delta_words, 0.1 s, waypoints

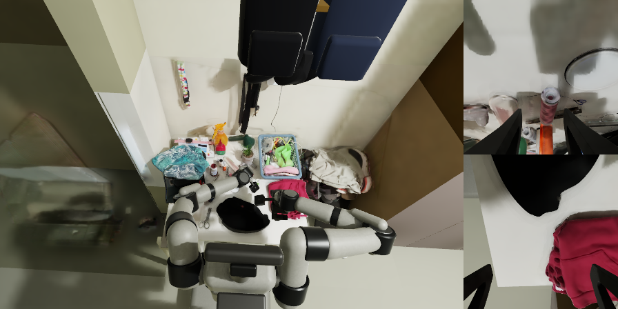R 232 1067 436, 0 100 -1, 4 1 100, 89. L 66 1179 663, -27 91 31, -71 3 -70, 38. Camera 1215, 2 82 57, 100 -3 0

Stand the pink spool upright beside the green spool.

L left 4 down 2 near 1 cw 1 tipleft 3 open 2
